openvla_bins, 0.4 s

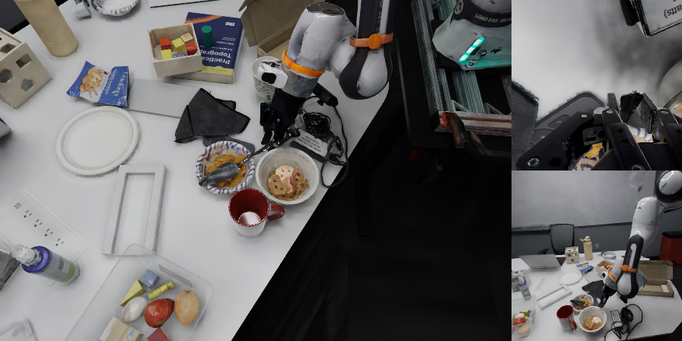R 35 -67 865, -29 70 65, 53 68 -50, 27. Camera 785, 1 -46 -89

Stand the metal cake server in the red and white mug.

128 128 128 128 128 128 71
